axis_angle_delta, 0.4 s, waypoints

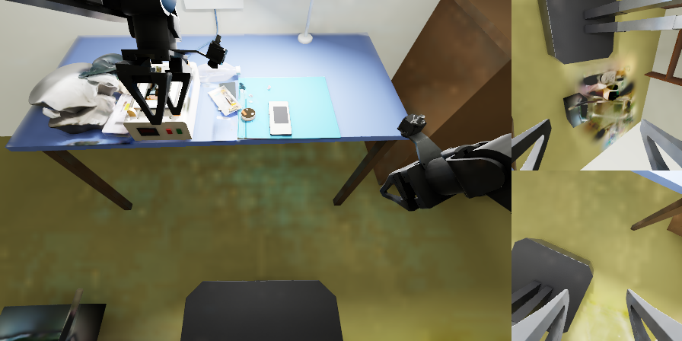R 413 -251 197, 29 13 -95, 42 -91 0, 59. L 502 173 303, -61 1 -79, -79 0 61, 92. Base. Camera 221 25 587, 50 -1 -86, -1 -100 0

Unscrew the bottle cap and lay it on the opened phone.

right position: 0.0 0.0 0.0; gripper: 6.0
left position: 0.0 0.0 0.0; gripper: 9.2
base: 2.0 0.2 0.0
